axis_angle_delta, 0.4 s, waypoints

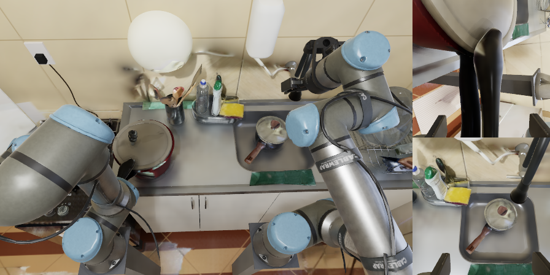R 374 -358 634, 49 2 -87, 3 -100 -1, 88. L 240 315 309, -9 -81 -58, -15 -56 81, 87. Camera -162 -42 1219, 54 -3 -84, -3 -100 1

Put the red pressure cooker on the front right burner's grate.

left position: 0.3 -0.1 -1.5; rotation: -0.90 0.02 0.43 15.0
